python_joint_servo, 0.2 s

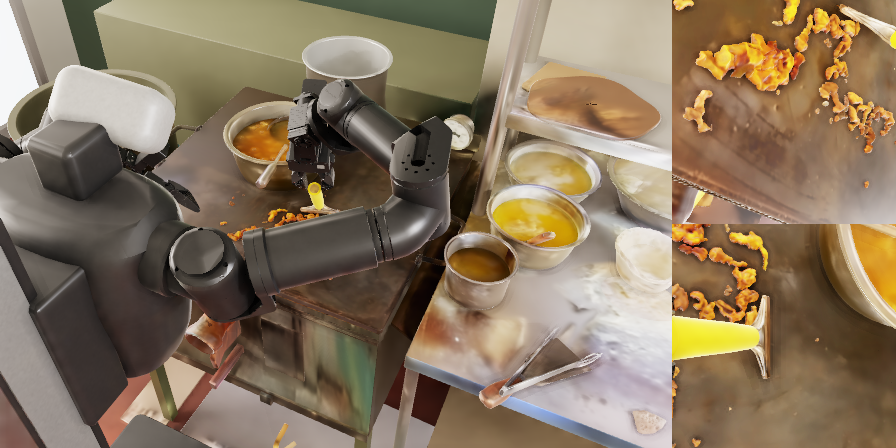R joints 66 -126 -77 -113 -152 45 -58, 462 -146 176, 39 13 -91, 34 -94 1, 29. L joints -12 54 -13 -148 63 73 -5, 334 77 73, 33 -62 -71, -89 -46 0, 92. Camera -446 -608 1006, 67 30 -68, 43 -90 2
right.servo_j([1.146, -2.191, -1.337, -1.968, -2.651, 0.784, -1.009])
right.gripper.move(0.029)
left.servo_j([-0.217, 0.949, -0.235, -2.589, 1.094, 1.283, -0.092])
left.gripper.move(0.092)

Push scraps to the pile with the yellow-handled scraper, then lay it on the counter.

right.servo_j([1.142, -2.158, -1.334, -2.017, -2.660, 0.770, -1.028])
right.gripper.move(0.026)
